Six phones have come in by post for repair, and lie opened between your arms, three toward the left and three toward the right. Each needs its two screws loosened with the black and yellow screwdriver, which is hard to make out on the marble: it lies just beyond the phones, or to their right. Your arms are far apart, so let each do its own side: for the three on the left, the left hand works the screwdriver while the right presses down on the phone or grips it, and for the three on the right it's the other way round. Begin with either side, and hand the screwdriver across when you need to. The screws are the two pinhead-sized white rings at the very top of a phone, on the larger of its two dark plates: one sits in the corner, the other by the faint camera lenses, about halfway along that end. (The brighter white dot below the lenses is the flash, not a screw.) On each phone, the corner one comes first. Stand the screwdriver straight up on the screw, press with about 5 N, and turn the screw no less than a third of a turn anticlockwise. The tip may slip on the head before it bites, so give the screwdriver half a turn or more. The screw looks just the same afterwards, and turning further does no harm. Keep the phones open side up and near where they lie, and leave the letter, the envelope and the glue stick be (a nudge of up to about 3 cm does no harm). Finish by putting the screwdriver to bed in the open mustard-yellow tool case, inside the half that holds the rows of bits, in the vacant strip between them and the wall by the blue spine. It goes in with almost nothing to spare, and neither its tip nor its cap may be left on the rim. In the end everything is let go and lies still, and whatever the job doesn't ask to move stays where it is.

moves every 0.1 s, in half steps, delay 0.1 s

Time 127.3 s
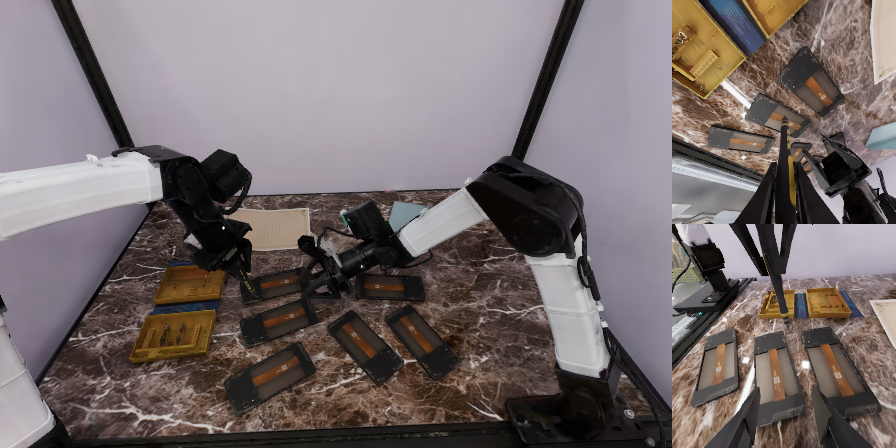C539 R479638364411541480482509598049 L454620359526596505551481584015

R488384455530508541500 L558472461526558464490
R487380457530508541500 L557472459526558464490
R489380456528508542500 L559472458528558463490
R489380456527508543500 L562472459528558463490
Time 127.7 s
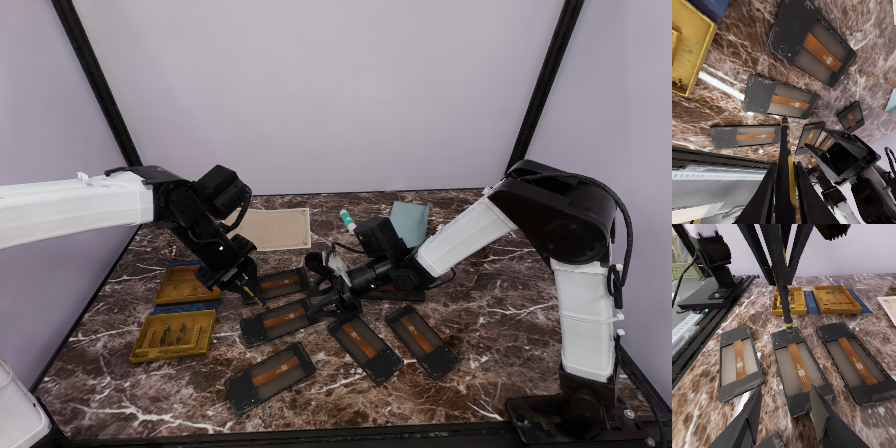C539 R483637353410542485487506599047 L459622351538593502568471568015

R484384461525508543500 L558472465526554464490
R480386465523508544500 L556472469526550464490
R469400480521506541500 L546474480522540468490
R467410492518506538500 L537476490518530475490
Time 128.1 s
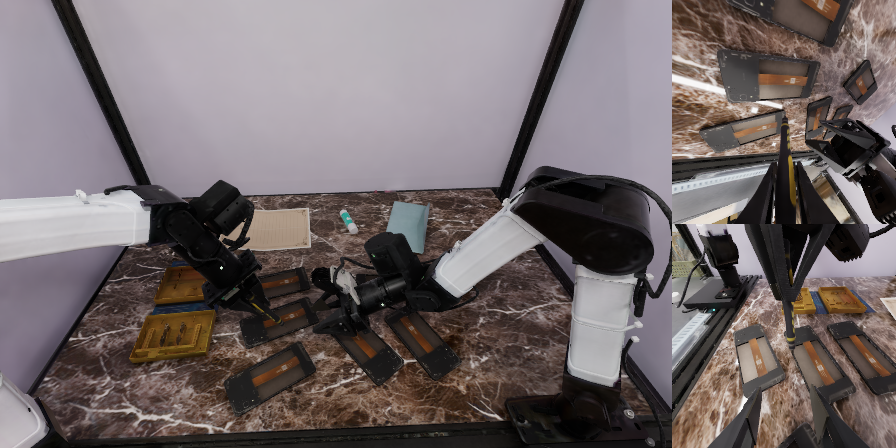C539 R486637344410541490490503599047 L465624344547588497578461550015

R462416501517504536500 L532474497516522478490
R464422505516502535500 L528476501513518482490
R465428502515500533500 L524478499510516484490
R467430501512498532500 L522478500508514485490
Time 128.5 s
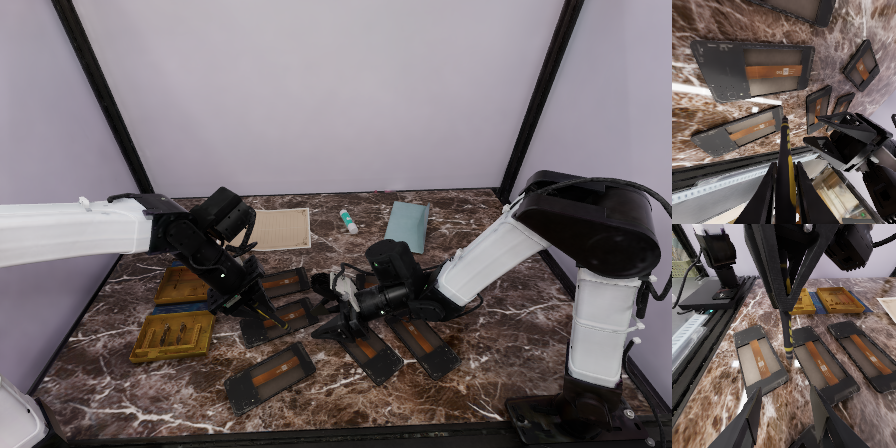C539 R486637342409541494494501600047 L467625342550587495580456542015

R464432501512496532500 L521482501507512487490
R458428502512496532500 L519486501507510487490
R452426503513496534500 L519490501506508490490
R452420503516496535500 L517490502504508491490
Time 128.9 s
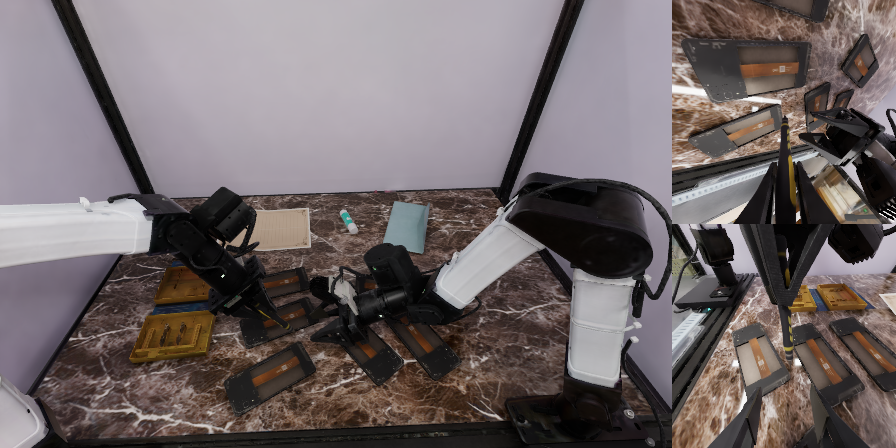C539 R486639341410542494495502600047 L468625342551586495580455540015

R452412507517496536500 L517486502504508491490
R454404511516496539500 L516486505506506490490
R455402512516496539500 L516482505506506490490
R455402512516496539500 L516482505505506488490
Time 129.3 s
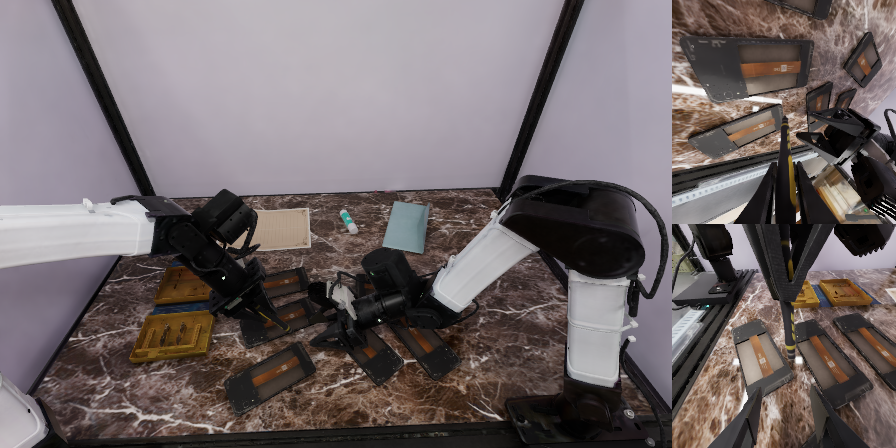C539 R485641341410543494495503600047 L468626341551586494580456540015

R456404511515496537500 L513484504506506490490
R458408510517496536500 L511484503504506491490
R465420507514494531500 L508488503503504494490
R477436503511496526500 L504490503
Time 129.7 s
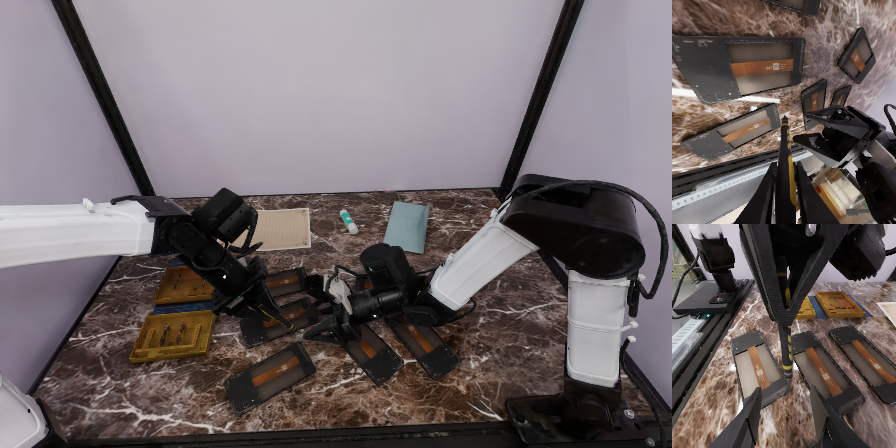C539 R482636342407537495495500600047 L470625342553584494580452537015

R486452503508496520500 L502492504
R491462500508498516500 L500492504
R494472501506498511500 L500494504
R498482501504498507500 L499494503
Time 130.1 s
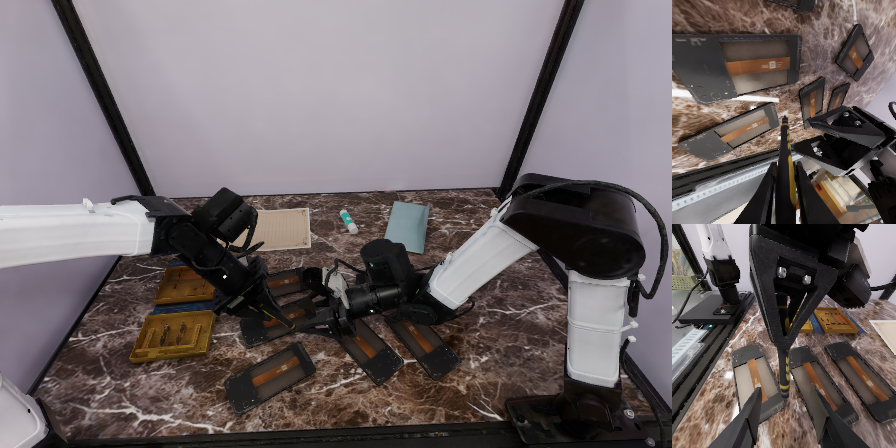C539 R479631342405530495493496600047 L470625341554584494580451536015

R500490500 L499494503
R501494502 L499494503
R502498504 L499494503
L501494502
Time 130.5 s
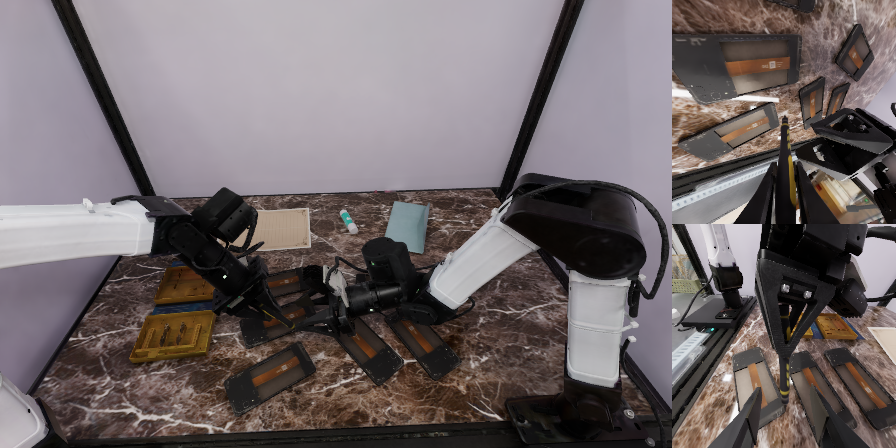C539 R479629342404528494492495600047 L470625341554584494580451536015

R502502504 L501494502
R502504504 L501494502
R501504502 L501496502
R503504501
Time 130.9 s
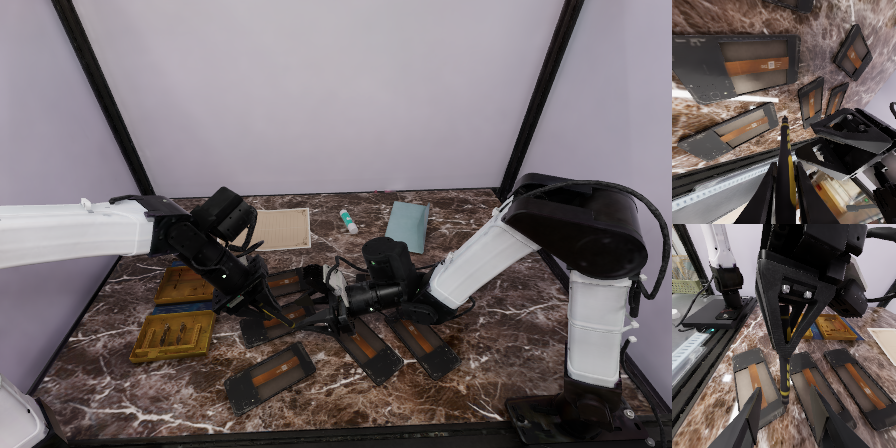C539 R479629342404527494492495600047 L470624342555584494579451536015

hold
R502504499
R502504499
R502504499
R503504501
R488508499
R477510499502500499500
R470510500
R470516500
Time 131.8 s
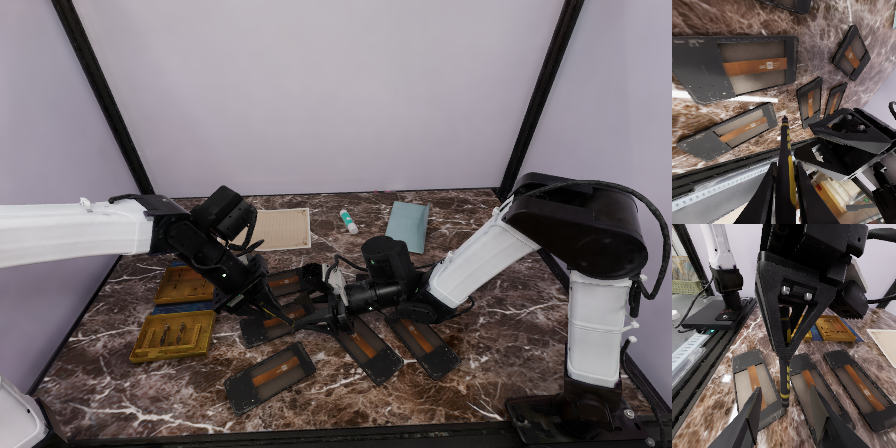C539 R478627342404526494492494600047 L470624342555584494579450536015

R475528500501502497500
R479534502
R478530505
R473522505
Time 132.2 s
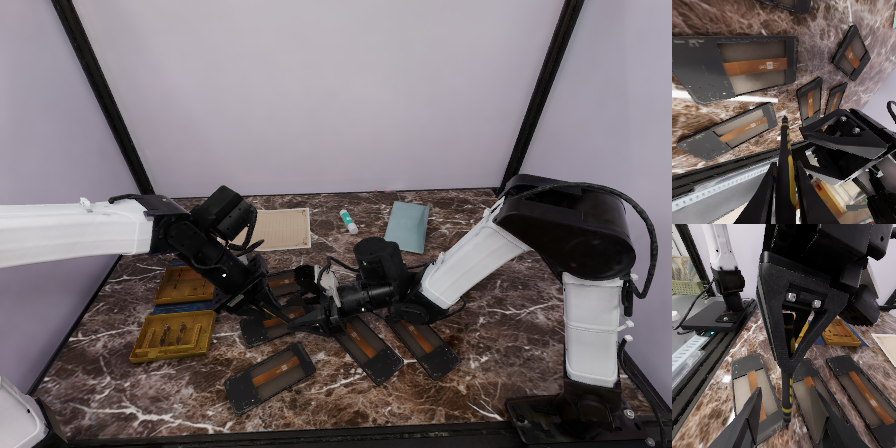C539 R475628341404527493491494599047 L470624342555584494579450536015

R478516505
R481516503503502501492
R485520506502502499492
R487520505502504499487
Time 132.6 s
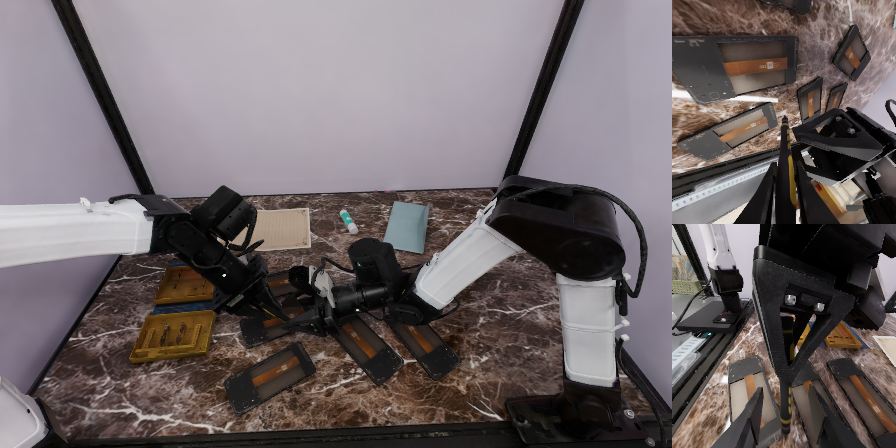C539 R473629341404526493491494599042 L470624342555584494579451536015

R488518504502504499491
R490516503502504499495
R493516504
R491516505
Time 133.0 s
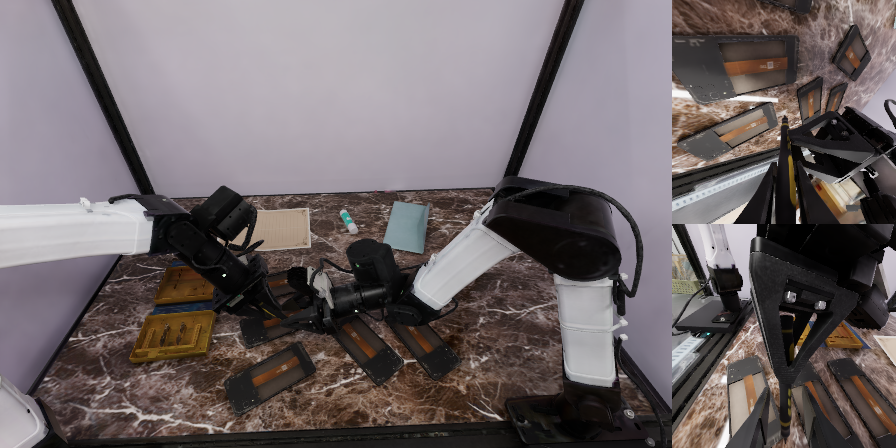C539 R472629341404526493491493599031 L470624342555584494579451536015

R493514504
R495508503500502500470
R496500502501500502470
R499496503501500502484
